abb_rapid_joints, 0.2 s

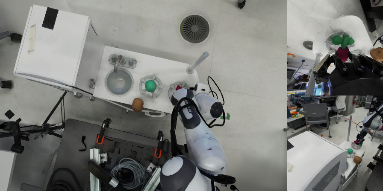R joints -42 78 22 -87 6 161 -91, 605 -172 65, 21 35 -91, -75 65 8, 43. Camera 434 -4 1351, 8 2 -100, 28 -96 0
MoveAbsJ [-42.2,77.8,21.6,-86.9,6.4,161.3,-90.9], vmax, fine, tool0;
g_MoveTo 43.2;

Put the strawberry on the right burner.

MoveAbsJ [-40.6,80.7,20.6,-82.2,5.3,159.7,-91.5], vmax, fine, tool0;
g_MoveTo 3.9;
